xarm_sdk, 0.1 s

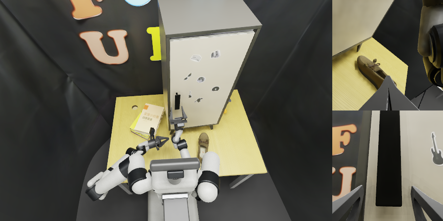R 424 -47 465, 74 7 67, 9 -100 1, 62. L 318 19 261, 30 -95 -6, -78 -28 56, 0. Camera -195 23 1364, 56 0 -83, -4 -100 -3
right.set_servo_cartesian([423.9, -47.1, 465.1, 0.5, -47.8, -175.3])
right.set_gripper_position(583)
left.set_servo_cartesian([317.6, 19.4, 261.4, 95.7, -55.4, 12.6])
left.set_gripper_position(0)

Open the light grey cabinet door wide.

right.set_servo_cartesian([424.0, -47.7, 465.1, 0.5, -47.8, -175.3])
right.set_gripper_position(189)
left.set_servo_cartesian([317.4, 19.3, 261.3, 95.7, -55.4, 12.6])
